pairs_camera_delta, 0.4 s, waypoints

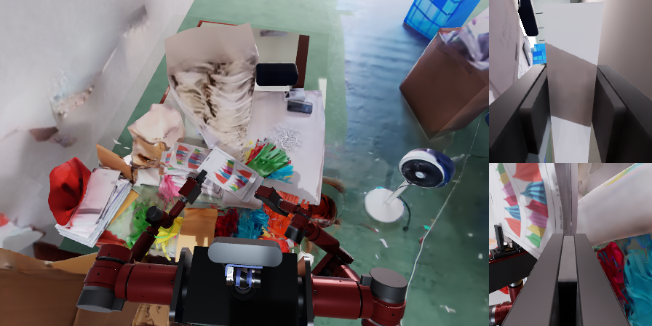R 61 144 1223, -58 -14 80, 59 61 53, 0. L -194 55 1310, 56 -77 31, 1 -37 -93, 21. Camera 1354, 2 -53 -85

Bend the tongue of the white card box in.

R: position x=-10 y=-2 z=+14 rotation rx=+0.0 ry=-0.4 rz=+0.2 | L: position x=+0 y=+0 z=+0 grip=-4
